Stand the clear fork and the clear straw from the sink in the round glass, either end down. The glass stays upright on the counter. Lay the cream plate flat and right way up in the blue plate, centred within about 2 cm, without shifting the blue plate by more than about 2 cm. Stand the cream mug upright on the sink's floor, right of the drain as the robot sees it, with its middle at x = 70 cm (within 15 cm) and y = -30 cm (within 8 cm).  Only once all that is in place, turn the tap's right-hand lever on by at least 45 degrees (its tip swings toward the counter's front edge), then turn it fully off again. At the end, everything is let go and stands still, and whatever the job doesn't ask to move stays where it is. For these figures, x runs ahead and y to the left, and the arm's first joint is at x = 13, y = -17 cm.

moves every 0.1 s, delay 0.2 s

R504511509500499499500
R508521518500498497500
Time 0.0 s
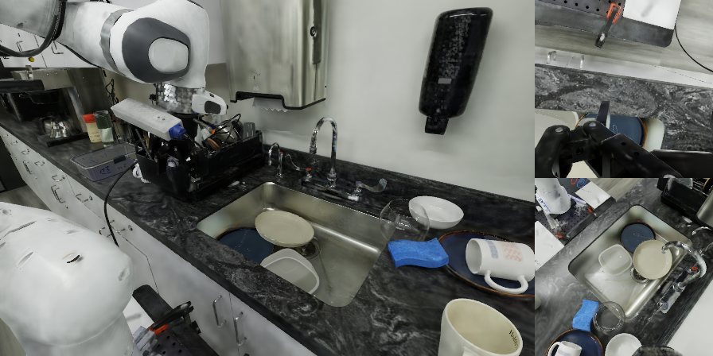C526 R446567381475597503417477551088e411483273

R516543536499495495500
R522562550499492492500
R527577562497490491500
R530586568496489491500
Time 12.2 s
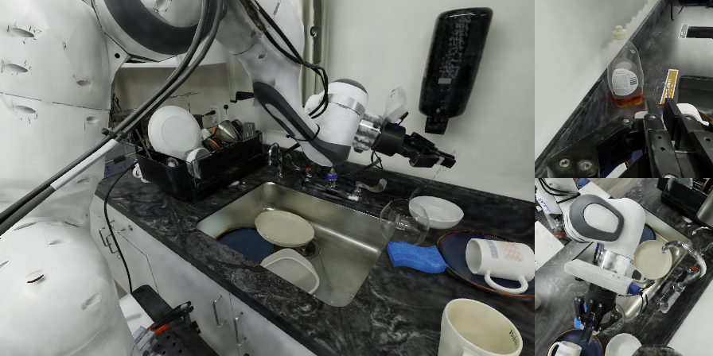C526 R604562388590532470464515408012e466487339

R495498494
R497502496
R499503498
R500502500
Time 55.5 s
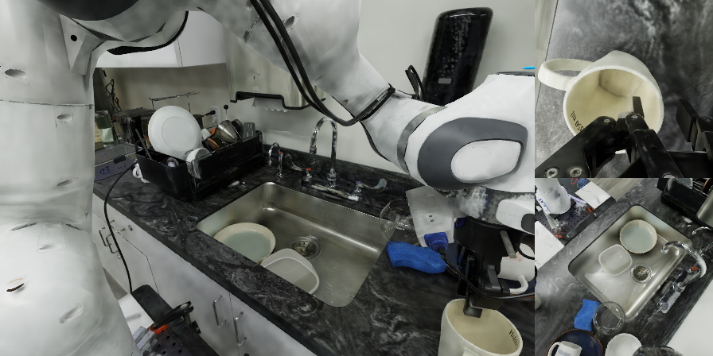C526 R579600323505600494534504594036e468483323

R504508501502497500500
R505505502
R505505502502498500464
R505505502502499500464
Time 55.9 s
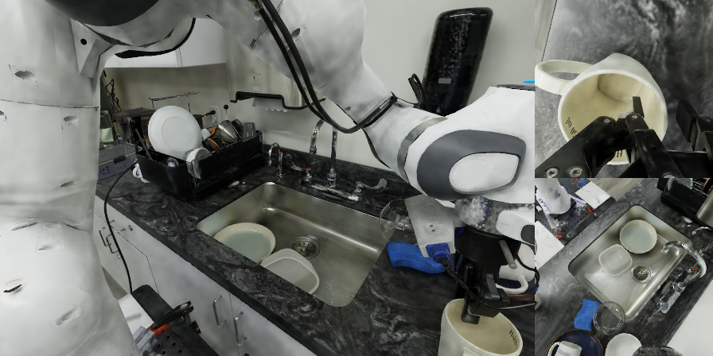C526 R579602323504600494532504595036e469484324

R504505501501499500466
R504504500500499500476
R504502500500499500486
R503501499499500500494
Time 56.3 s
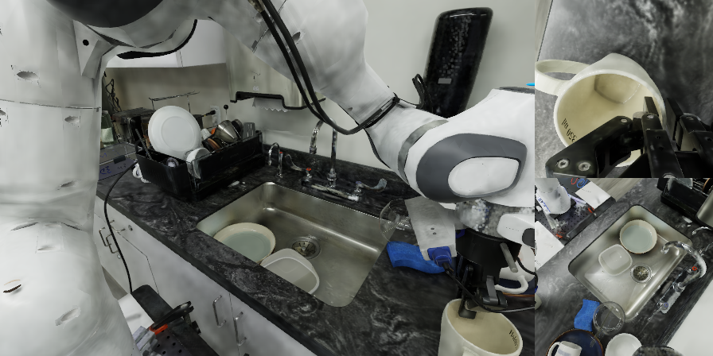C526 R580603323504600496531502595006e470484324

R501501499499500500494
R501501499499500500494
hold
hold
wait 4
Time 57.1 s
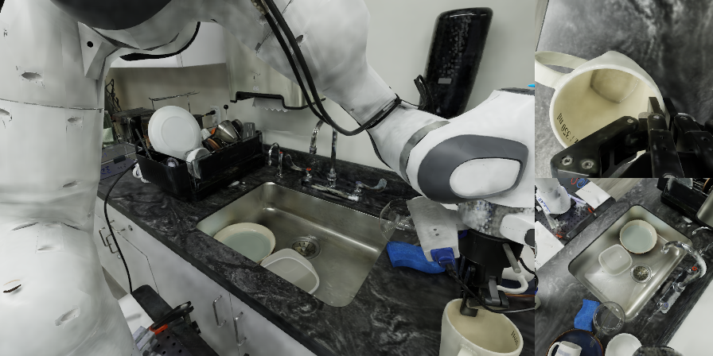C526 R580603324505600496530502595006e470484324

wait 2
R499488500
R498475501
R488466514500495500494
R477458528500490501494
R458462551501483501494
R442468568502478501494
R429476577503474501494
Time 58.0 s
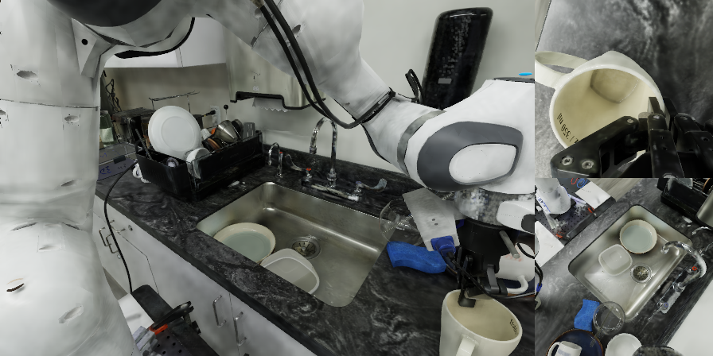C526 R579598329505600494521505598006e467483324

R422481579503472501494
R421482576503470500494
R424482573503468499494
R432485573503468499494
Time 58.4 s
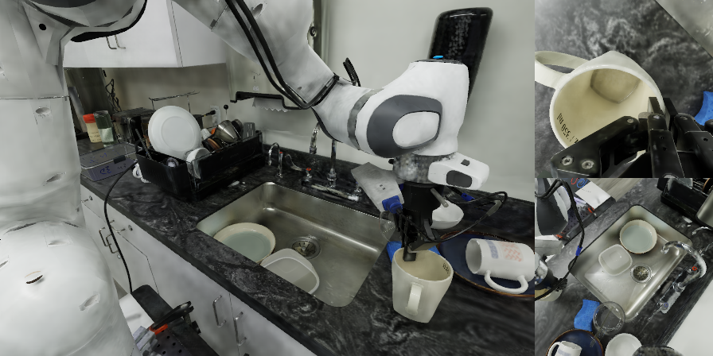C526 R561596355504600495494505600006e457478323

R438488574503468498494
R455497579503468498494
R469505583503468498494
R490517585502470499494
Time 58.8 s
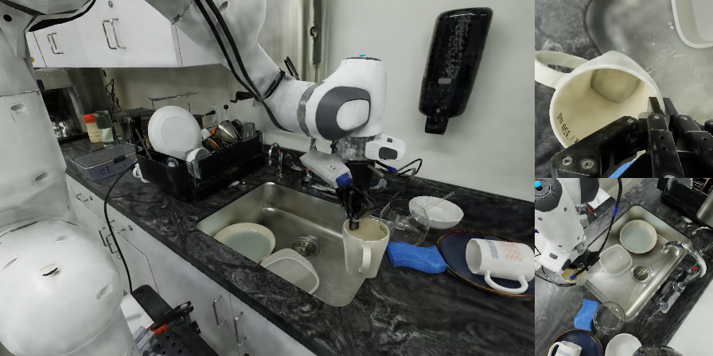C526 R542595379504600498462504593006e451477324

R509527587502472499494
R524539580502476500494
R531548573501478500494
R526557550501486500494
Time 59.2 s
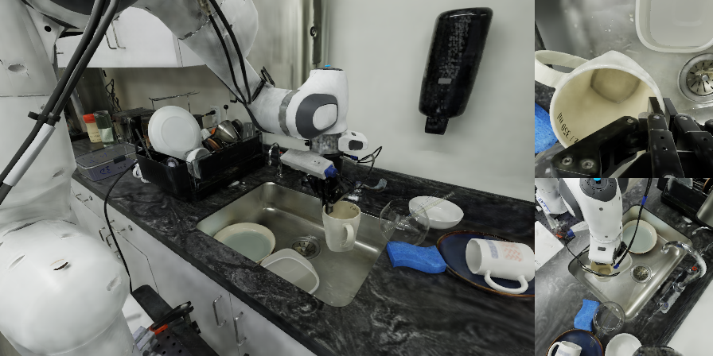C526 R538603403505600500437503578006e455482335

R519561531501493500494
R511560511502500500494
R507556499503503500494
R504537497503503500494
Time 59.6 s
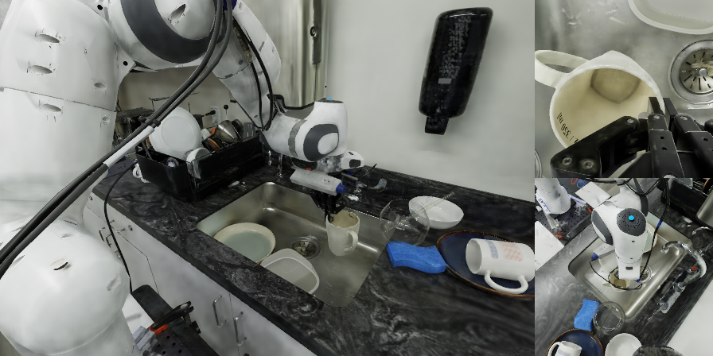C526 R543625414505600499429504570006e465493350

R503520499504502499494
R502496503504501499494
R501478507504500500494
R500469507504500500494
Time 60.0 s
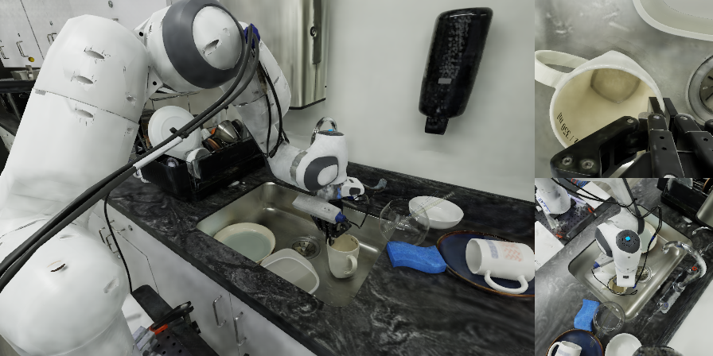C526 R544640411505600498431505572006e469500355

R499466506504500500494
R497469504503500501494
R496473502
R495477501
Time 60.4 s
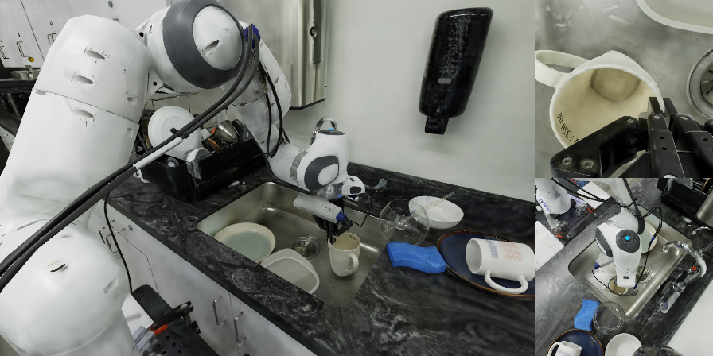C526 R545637413507600500431505572006e469499355

R494480500
R495480500
R495481500
R495485500
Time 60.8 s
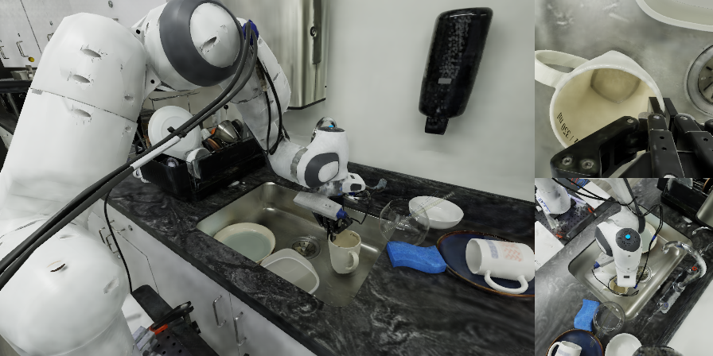C526 R545635413506600500431504572006e469498354

R495492499
R496499498
R497504498
R499505499
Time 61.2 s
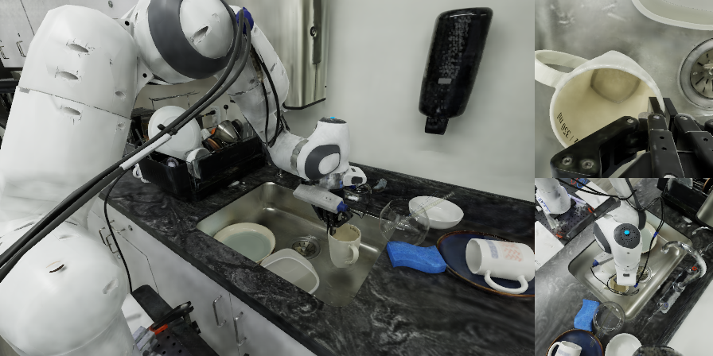C526 R544630413505600501431503572006e467496352

R501503501
R503502502
R504501503
R504501503
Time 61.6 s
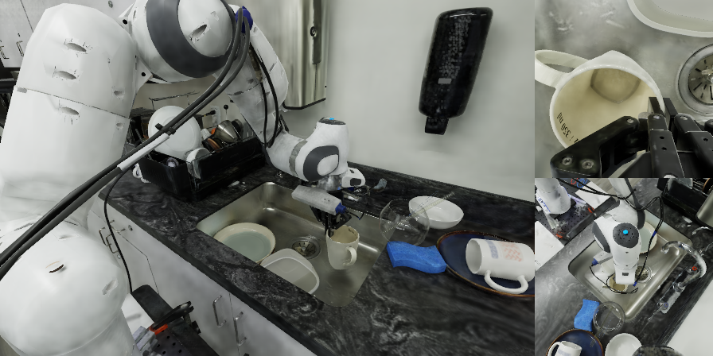C526 R543631412505600501431502572006e467495352

R504501503
R504501503
R503501502
R503502502
R502502501
R502502501
R502502501
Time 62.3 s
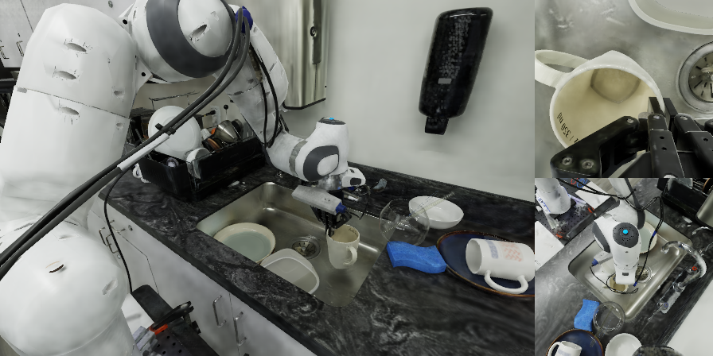C526 R544631412505600502431502572006e467495352

R502501501
hold
hold
hold
hold
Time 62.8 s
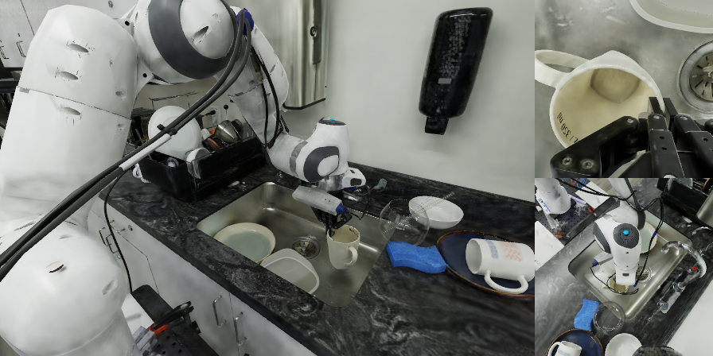C526 R544631413505600501431503572006e468496352

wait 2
R499509499
R499518499
R500522500
R500523500
R500520502
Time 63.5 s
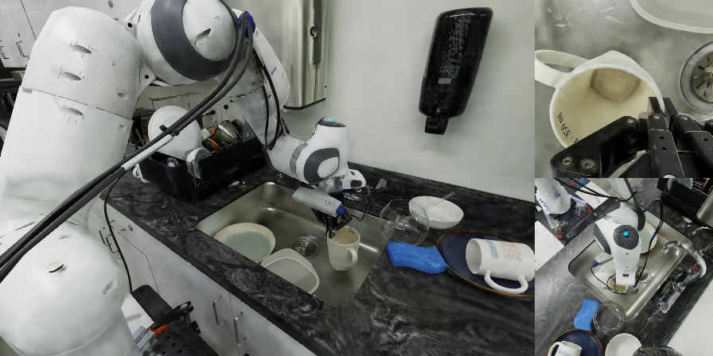C526 R544633412505600501431503573006e468497353

R500517503
R501510503
R501505503
R500502502
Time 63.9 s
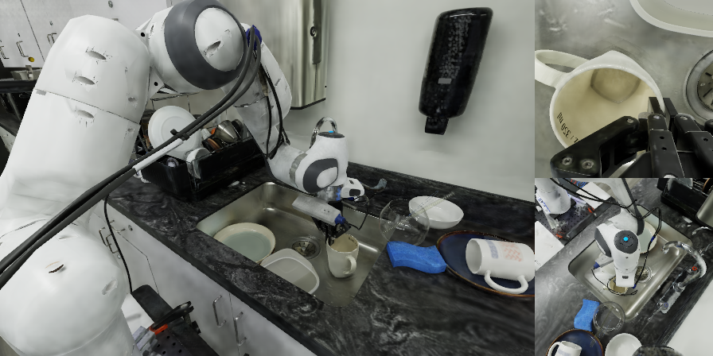C526 R544640412505600501432503573006e470500355

R499502501
R499502501501499500526
R499502501501499500526
R499502500500499500525
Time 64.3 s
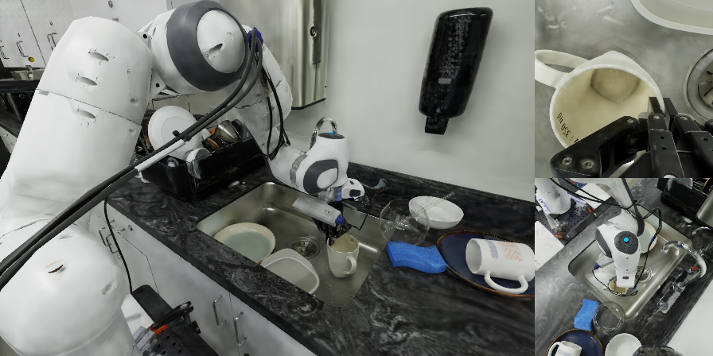C526 R544640413505600501431503573006e470500355

R498502499500500500522
R498502499500500500513
R498502499
R498502498
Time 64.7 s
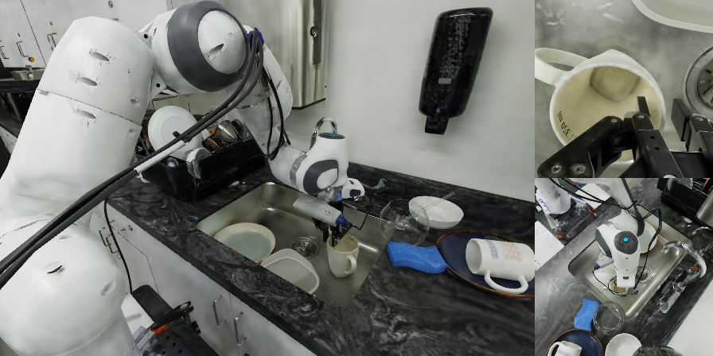C526 R544640413506600502431503572032e470500355

R498502498
R499501498
R499500498
R499500498
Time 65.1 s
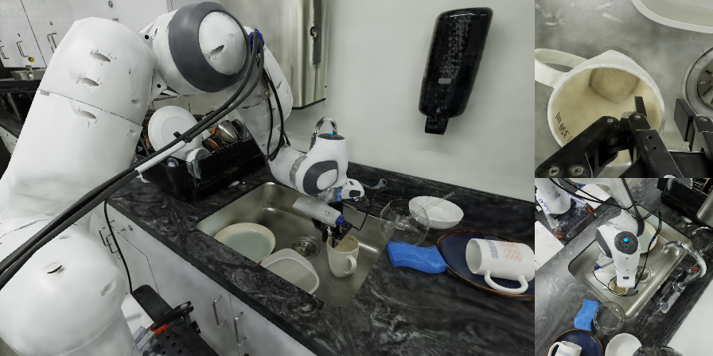C526 R544641413506600502431503572032e471501355

hold
hold
hold
hold
R499498500
R499498500
R499498500
R499498500
R499498500
R499498500
R499498500
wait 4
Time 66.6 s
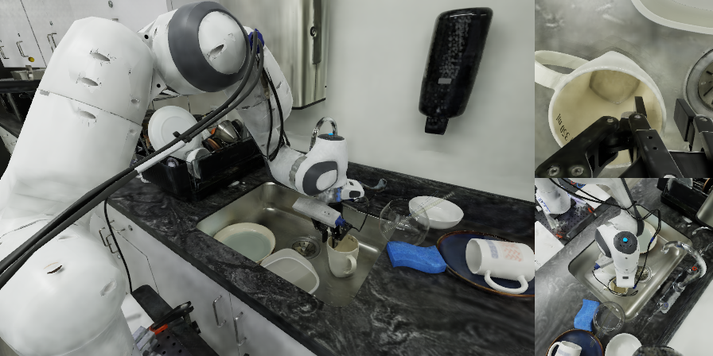C526 R544640413506600502431503572032e470500355

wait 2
R500487500
R499474500
R503455501500499500500
R506442501499498500500
R523433507500490496500
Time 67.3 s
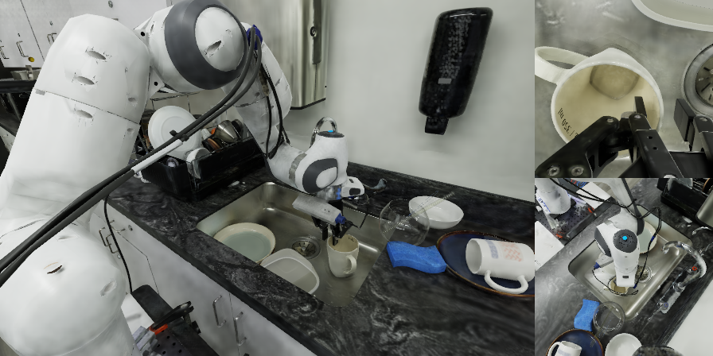C526 R544636414506600503431502572032e469498353

R540429513501482492500
R556429520501476489500
R566432524501474488500
R572437526501471486506
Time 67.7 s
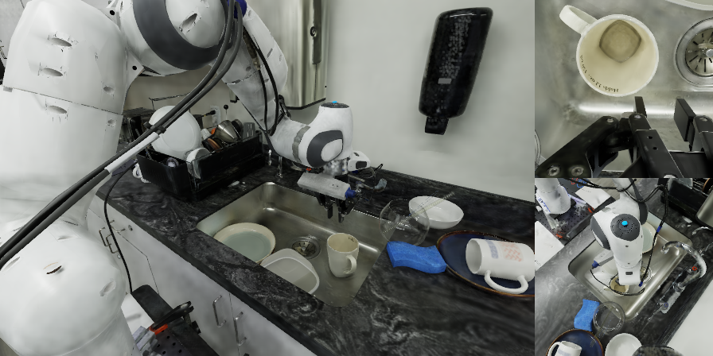C526 R552614419512599509422504562032e466492348

R573441529501469484506
R569453528498466479506
R566465527496465475500
R554487523494468474500
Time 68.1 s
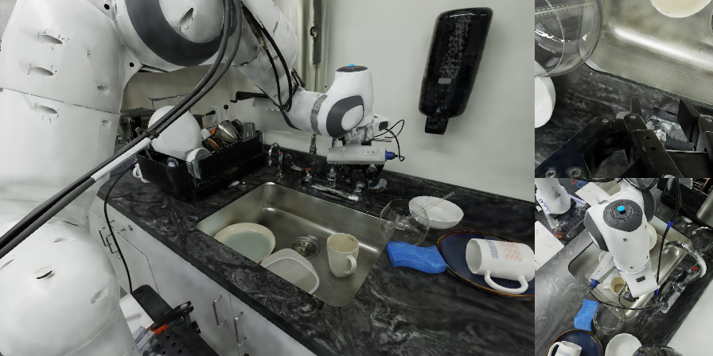C526 R571593426524595519408516536038e468491345

R542504519494471475500
R528513513495480482500
R517515508496488489500
R508512503497495495500
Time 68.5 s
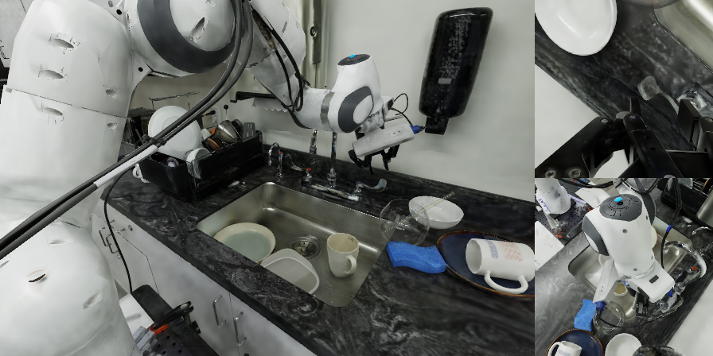C526 R583587430539589525408538510039e470493345

R503508501498500499500
R501506500499502501500
R500506500499503502500
R500506500499503502500
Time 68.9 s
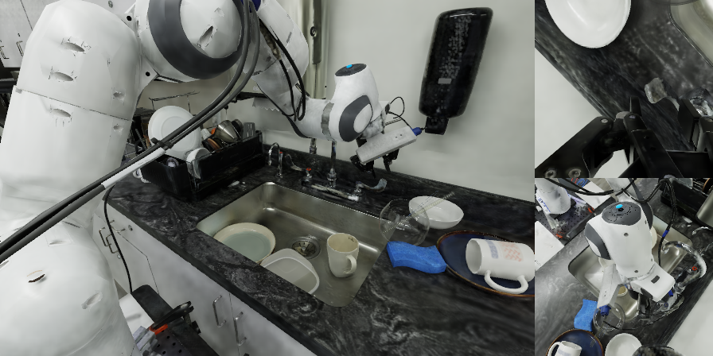C526 R584590431542587525409542504039e472495346

R500506500499503502500
R500505500499503502500
R500505500499503502500
R501504501499503501500
R502503502
R503502503
R504501502
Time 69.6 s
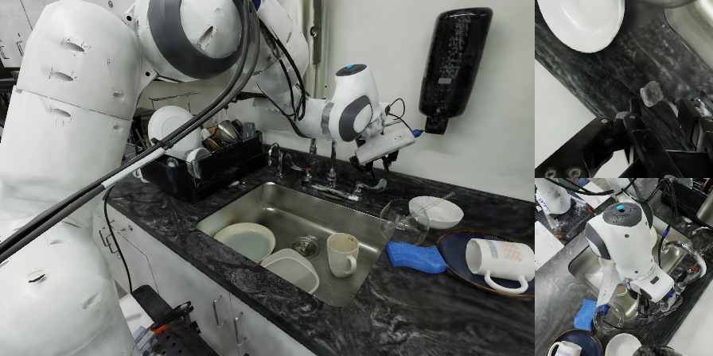C526 R583591431541588524409540506039e472495347

R505500502
R504500501
R503500500
R502500499
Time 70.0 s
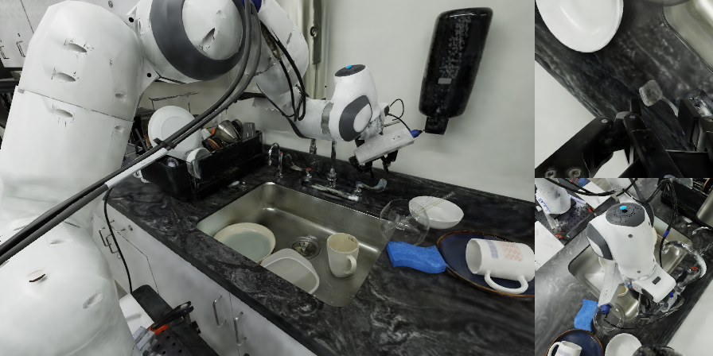C526 R584591431541588524409541506039e472495347

hold
hold
hold
hold
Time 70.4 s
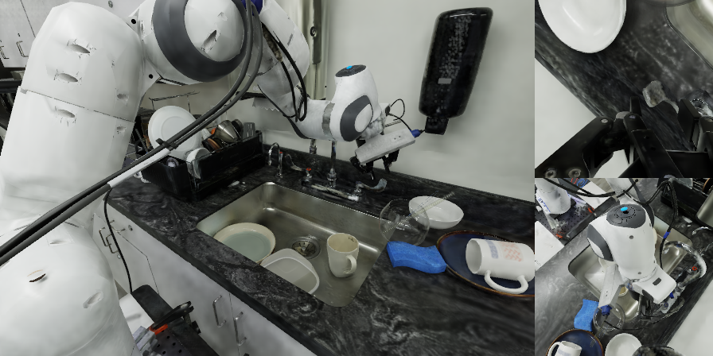C526 R585591431541588523409541506039e472496348

hold
R504510502
R509520505
R513527507
R517531509
R508526507
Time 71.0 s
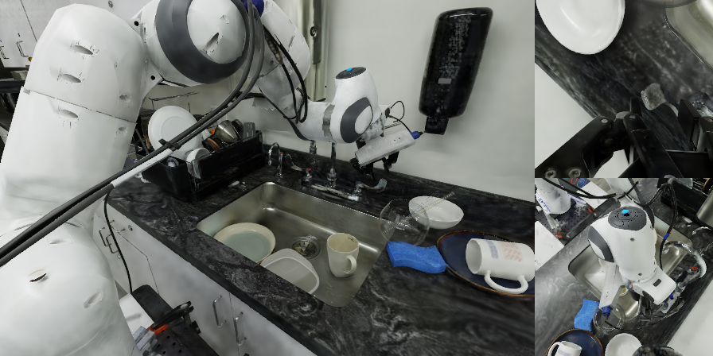C526 R585595432541589522409541506039e473498349

R498519504
R485510498503500499500
R474504494
R463501492
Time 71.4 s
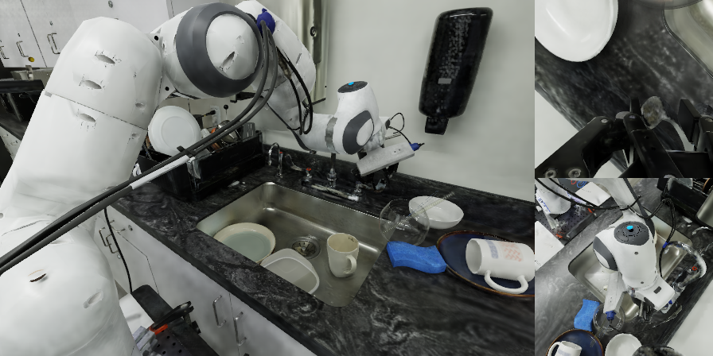C526 R586602433541589522409541506039e475501351

R455499491
R450498493
R449496493
R454496495
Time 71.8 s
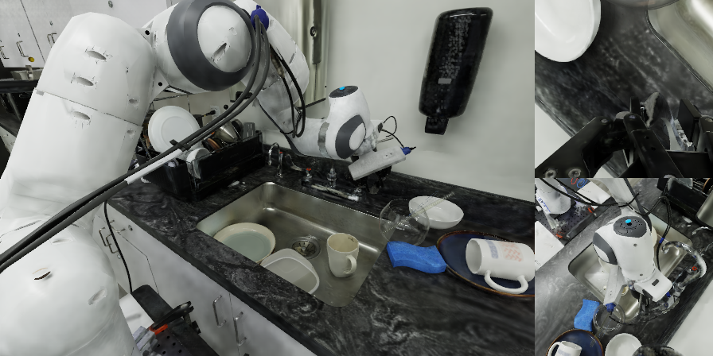C526 R579603432541588522409541506039e472498351

R459496496
R470496495
R480496493
R488496492
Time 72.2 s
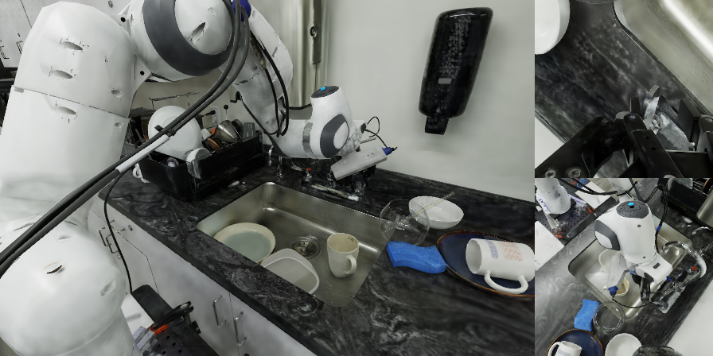C526 R569603434541589522409541506039e467494350

R492496492
R493497493
R492497494
R493497494
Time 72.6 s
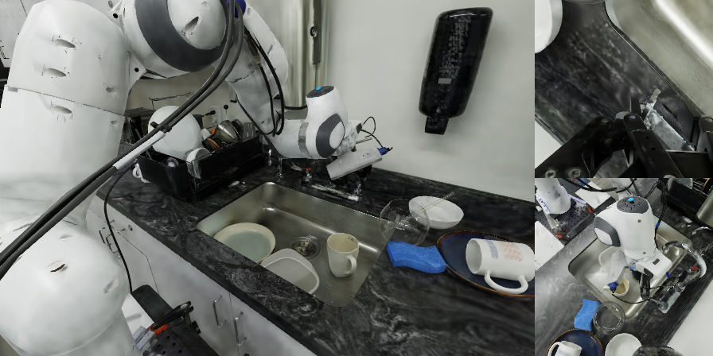C526 R567603433541589522409541506039e466493350

R494498495
R496499497
R498500499
hold
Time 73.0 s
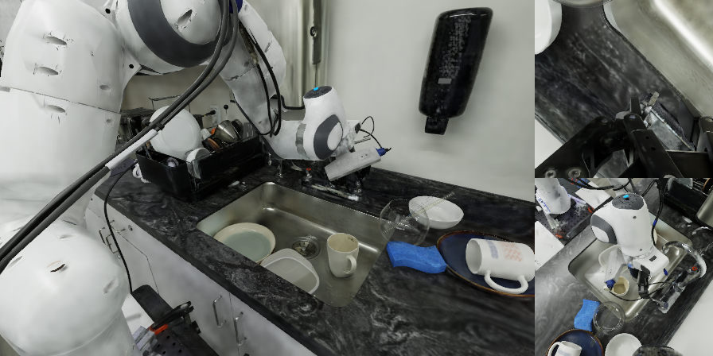C526 R566602431541588523409541506039e465492348

R501501502
R501501502
R501501502
R501501502
R501501502
R501501502
R501501502
R501501502
R501501502
R501501502
R501501502
R501501502
R502501502
R502501502
R502501501
R502500501
R502500501
hold
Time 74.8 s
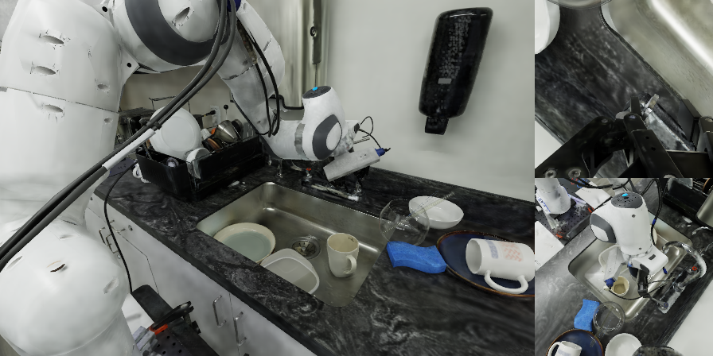C526 R565602432541588524409541506039e465491348

hold
hold
hold
hold
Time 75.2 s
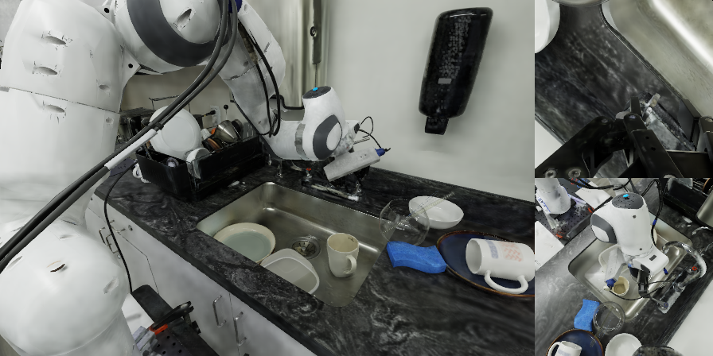C526 R566602432541588524409541506039e465492348

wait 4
R509500498
R519500497
R528500495
R534501494
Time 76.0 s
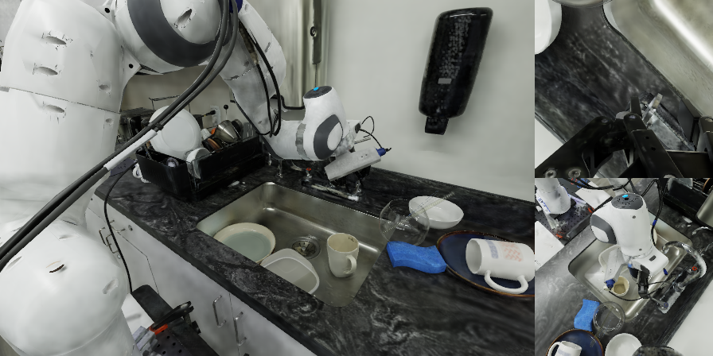C526 R567602432541588524409541507039e466492348

R535502496
R536502499
R535502505
R535503509499497501500
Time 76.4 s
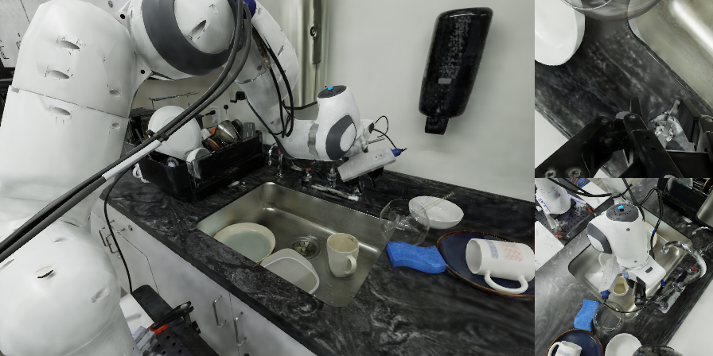C526 R577601429542588523409541508039e471495348

R531503513499497501500
R527503515
R521503516
R516503515
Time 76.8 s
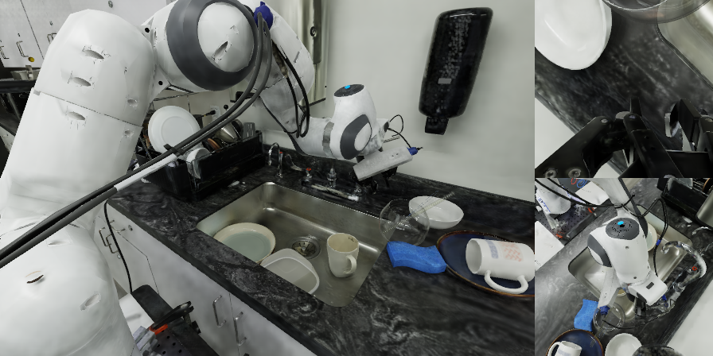C526 R587601430542588523409541508039e476500349

R512502514
R510502514
R507502511
R504502508
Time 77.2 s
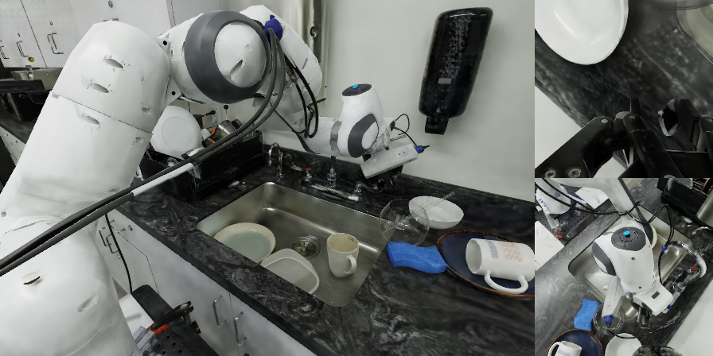C526 R591602433542588523409542508039e478503351

R502501506
R502501506
R502501506
R502501506
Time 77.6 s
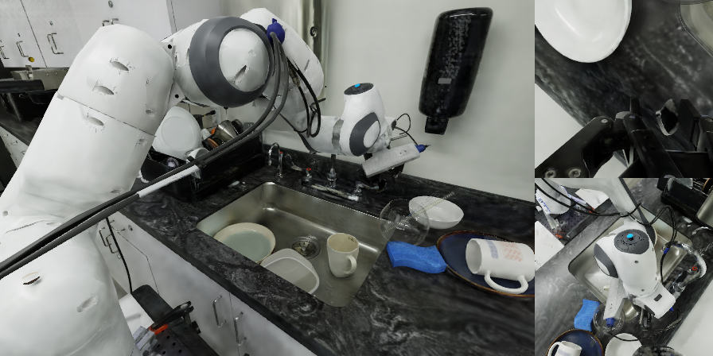C526 R591602434542588522409541508039e479505351

R502501506
R502501506
R502501506
R494495502
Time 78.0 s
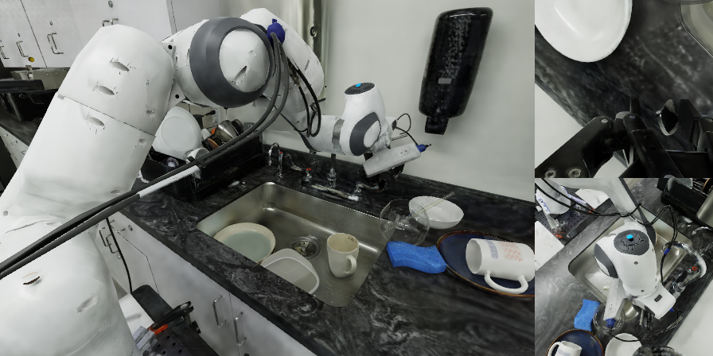C526 R591602434541588522409541507039e479504351

R485488498
R475470492
R465452485500499501500
R445445468499502504509
R428447451497505508509
R408455432495508512522
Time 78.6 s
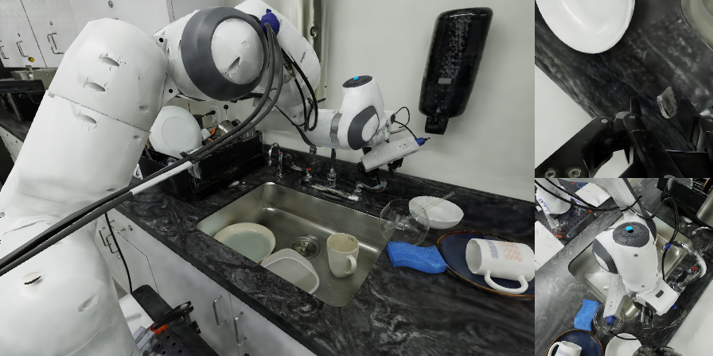C526 R588593434542588524409541507041e474498348

R394463418494511515515
R397470419494511514526
R404474424494510513517
R430484444496507508522
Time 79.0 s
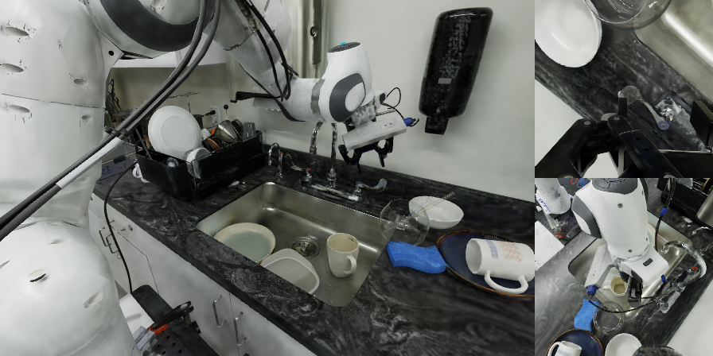C526 R567579418532593517406530513064e461484336

R454494462498504505517
R477504479499502502510
R492510490
R498511496499501500500
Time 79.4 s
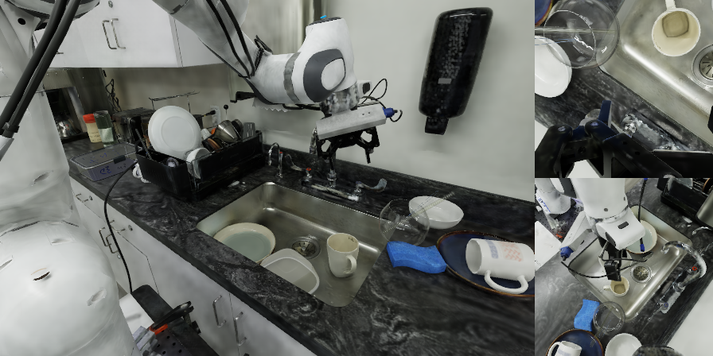C526 R553574408527595514405525517086e450477325

R501510499
R501507499
R502505499
R501503499
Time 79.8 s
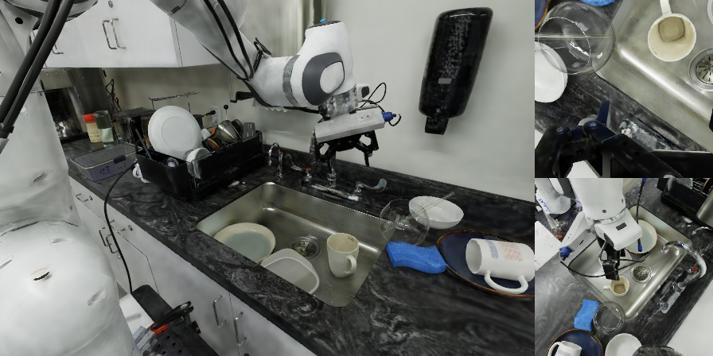C526 R552576407526596513404524516088e450476325

R501502499
R501502499
R501502499
R500502499
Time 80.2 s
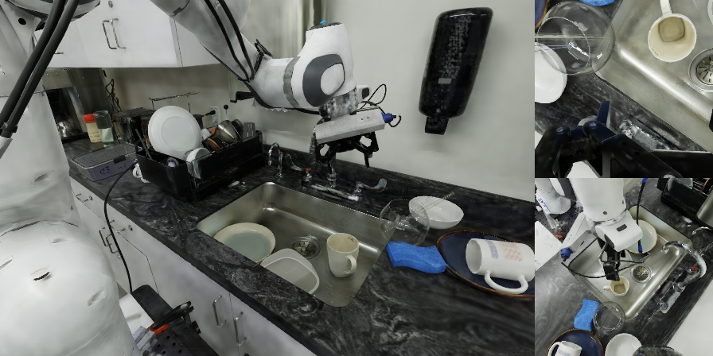C526 R552576407526596513404524516088e450477325

R499502499
R499501499
R498501498
R498501498
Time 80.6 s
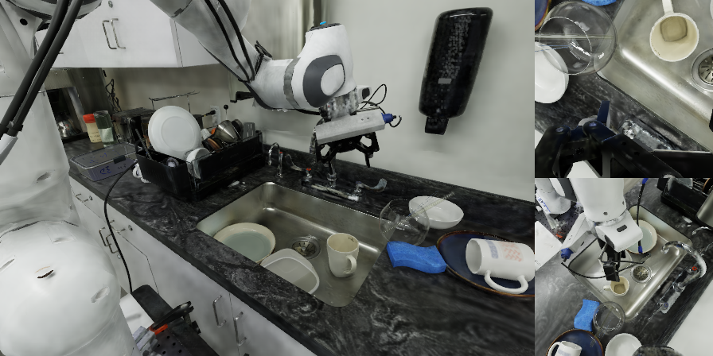C526 R553576407527595513405525517088e450477326

R498501498
R498500498
R498500499
R499499499
R499499499
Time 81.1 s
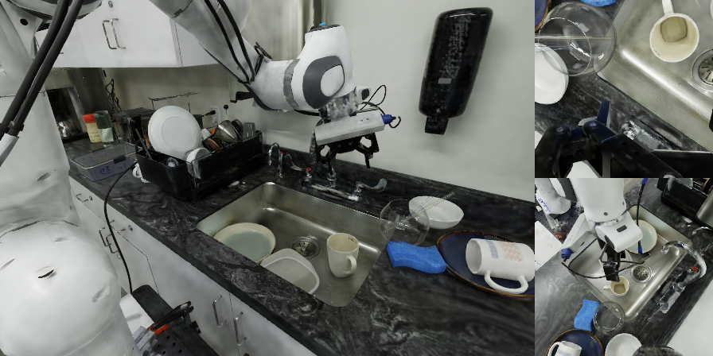C526 R553577407527595513405525517088e450477326

R499498499
R499498499
R499498499
R499499499
